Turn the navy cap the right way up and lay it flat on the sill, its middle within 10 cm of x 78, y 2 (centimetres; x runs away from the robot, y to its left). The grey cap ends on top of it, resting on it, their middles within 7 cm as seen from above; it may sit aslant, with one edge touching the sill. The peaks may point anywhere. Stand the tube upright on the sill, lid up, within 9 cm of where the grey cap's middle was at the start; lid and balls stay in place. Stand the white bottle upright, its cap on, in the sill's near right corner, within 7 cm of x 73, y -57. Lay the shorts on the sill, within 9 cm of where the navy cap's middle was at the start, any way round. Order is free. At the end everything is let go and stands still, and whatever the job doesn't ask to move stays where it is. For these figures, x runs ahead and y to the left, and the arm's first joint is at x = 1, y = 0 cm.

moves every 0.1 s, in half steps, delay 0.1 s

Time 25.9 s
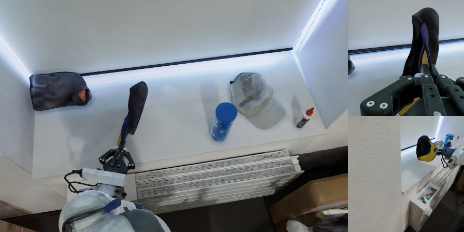C563 R464749352518511598598485484005e482632249

R578456576479502353495
R574470577477500357495
R567506575471498363495
R561534574468494369495
R555570572464490377495
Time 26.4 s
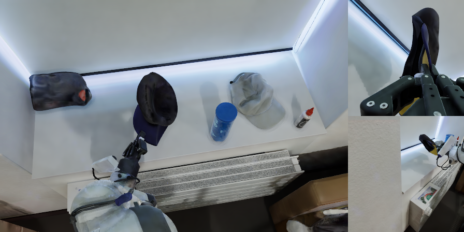C563 R480750360528510596551414494005e482635254

R549594571460488385495
R534596565467490407495
R520590560474490427495
R500564553486492452495
R491542547495492471495
